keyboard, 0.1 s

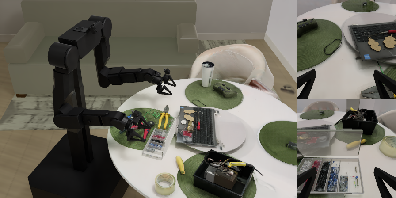R -14 1123 1328, 89 34 -30, -32 1 -95, 99. L 147 1123 1748, 84 46 -27, -31 1 -95, 99. Camera 1244, 0 56 83, 100 0 0

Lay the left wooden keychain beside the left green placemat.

L> d6 r1 s8 i1 q1 j4
